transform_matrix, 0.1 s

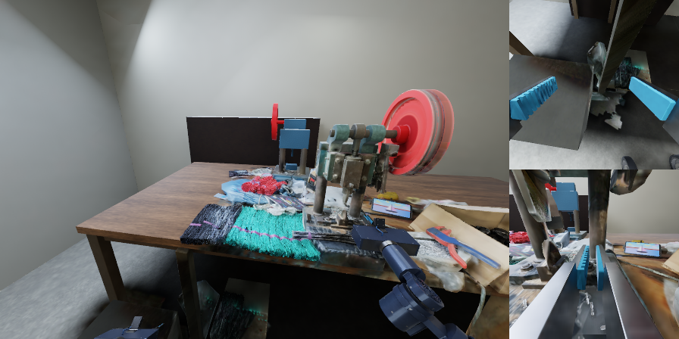R 722 -436 73, 99 -16 -1, -16 -99 0, 9. L 568 398 -310, 72 -2 -69, -1 -100 3, 92. Base. Camera 133 -1 463, 95 0 -31, 1 -100 1
right matrix: 0.012 -0.164 0.986 0.722 0.001 -0.986 -0.164 -0.436 1.000 0.003 -0.011 0.073; gripper: 0.009
left matrix: 0.695 -0.009 0.719 0.568 0.012 -1.000 -0.024 0.398 0.719 0.026 -0.694 -0.310; gripper: 0.092
base: 0.000 0.000 0.000

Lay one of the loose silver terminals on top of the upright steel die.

right matrix: -0.030 -0.183 0.983 0.725 -0.006 -0.983 -0.183 -0.429 1.000 -0.011 0.028 0.075; gripper: 0.003
left matrix: 0.695 -0.008 0.719 0.568 0.013 -1.000 -0.023 0.398 0.719 0.025 -0.694 -0.310
